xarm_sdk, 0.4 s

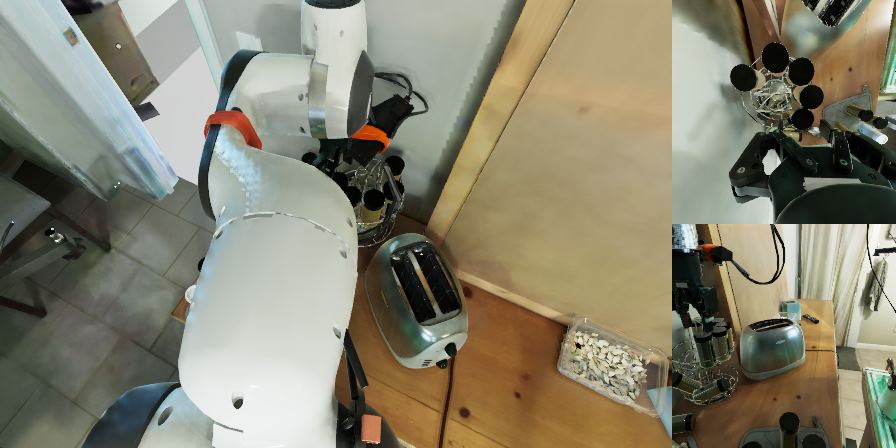R 582 232 263, 1 -1 -100, -100 7 -1, 66. Camera 197 7 853, 41 25 -88, 51 -86 0
arm.set_servo_cartesian([581.6, 231.9, 262.7, -179.3, -0.3, -94.2])
arm.set_gripper_position(635)

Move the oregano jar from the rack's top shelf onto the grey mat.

arm.set_servo_cartesian([580.2, 234.3, 262.9, -179.7, 0.0, -93.9])
arm.set_gripper_position(640)
